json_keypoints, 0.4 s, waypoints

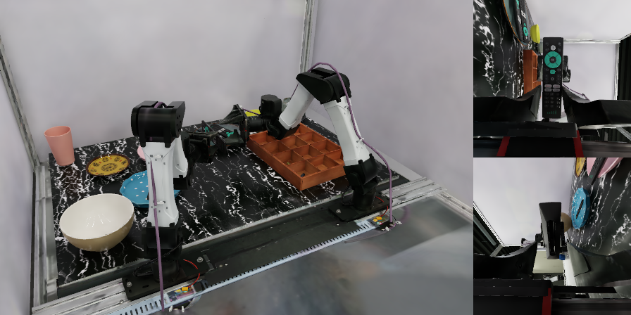R 379 -20 155, 20 98 0, 0 0 -100, 66. L 341 35 156, 74 -67 0, 1 0 100, 44. Camera -633 421 705, 78 -37 -51, -44 -90 0
{"right": {"points": [355.6, -138.0, 155.6, 379.3, -20.2, 198.5, 379.0, -20.4, 112.1]}, "left": {"points": [252.1, 115.4, 156.1, 341.3, 35.1, 187.8, 341.0, 34.8, 124.1]}}

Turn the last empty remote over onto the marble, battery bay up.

{"right": {"points": [356.1, -116.9, 156.3, 379.3, 0.9, 199.8, 379.5, 0.7, 112.6]}, "left": {"points": [252.1, 115.4, 156.1, 341.3, 35.1, 179.9, 341.0, 34.8, 132.0]}}
